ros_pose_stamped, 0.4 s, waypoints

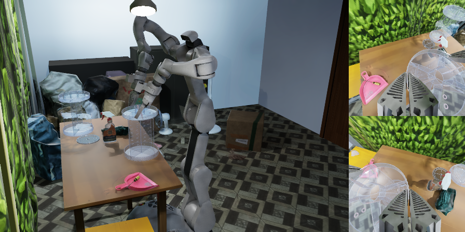R 227 -128 308, 40 13 -91, 26 -97 -2, 5. L 250 80 311, 42 -29 -86, -48 -88 7, 6. Base. Camera 770 1783 957, -39 -86 -34, -91 41 0
right_pose: {position: {x: 0.2268, y: -0.1282, z: 0.3082}, orientation: {x: -0.969, y: -0.125, z: -0.210, w: 0.039}}
right_gripper: {position: 0.0049}
left_pose: {position: {x: 0.2500, y: 0.0799, z: 0.3113}, orientation: {x: 0.936, y: -0.229, z: 0.247, w: 0.097}}
left_gripper: {position: 0.0056}
base: {forward: 0.0000, left: 0.0000, turn_left: 0.000}

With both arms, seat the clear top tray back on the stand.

right_pose: {position: {x: 0.2264, y: -0.1276, z: 0.3045}, orientation: {x: -0.969, y: -0.127, z: -0.209, w: 0.039}}
right_gripper: {position: 0.0000}
left_pose: {position: {x: 0.2493, y: 0.0804, z: 0.3077}, orientation: {x: 0.937, y: -0.228, z: 0.246, w: 0.097}}
left_gripper: {position: 0.0000}
base: {forward: -0.0001, left: 0.0000, turn_left: 0.000}
